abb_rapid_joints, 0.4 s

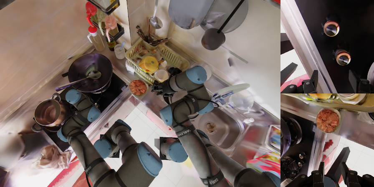R joints -62 -65 -117 -73 113 52, 339 -82 331, 4 44 -90, -36 -83 -42, 36. L joints -39 -62 -141 -68 88 -67, 271 343 124, 1 -1 -100, 88 47 0, 63. Camera 96 -1 1095, 29 1 -96, 4 -100 0
T_ROB_R: MoveAbsJ [-61.6,-64.7,-117.3,-73.3,113.2,52.3], vmax, fine, tool0;
T_ROB_R: g_MoveTo 36.2;
T_ROB_L: MoveAbsJ [-38.8,-62.3,-141.0,-68.4,88.4,-67.4], vmax, fine, tool0;
T_ROB_L: g_MoveTo 62.5;

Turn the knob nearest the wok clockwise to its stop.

Stop;
